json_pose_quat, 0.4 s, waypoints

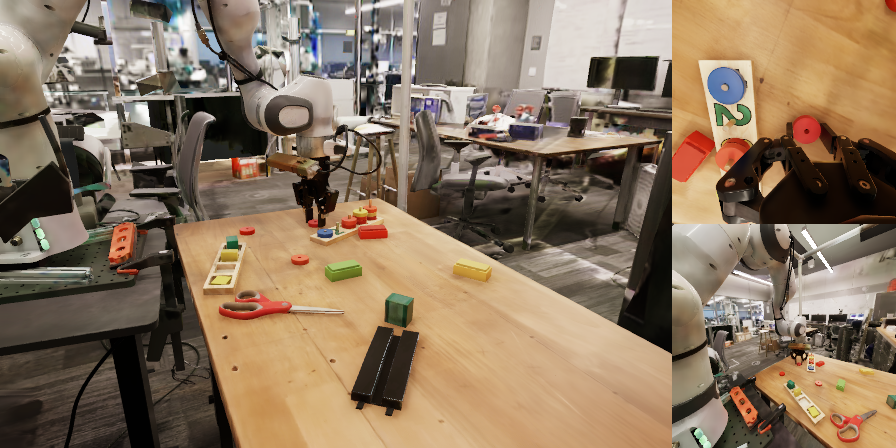R 557 121 13, -1 0 -100, -54 84 1, 35. Camera 329 -934 389, 24 91 -34, 97 -26 0
{"arm": {"position": [0.557, 0.121, 0.013], "rotation": [0.003, 0.283, -0.959, -0.003], "gripper": 0.035}}

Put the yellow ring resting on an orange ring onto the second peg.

{"arm": {"position": [0.555, 0.120, 0.025], "rotation": [0.001, 0.284, -0.959, 0.000], "gripper": 0.049}}
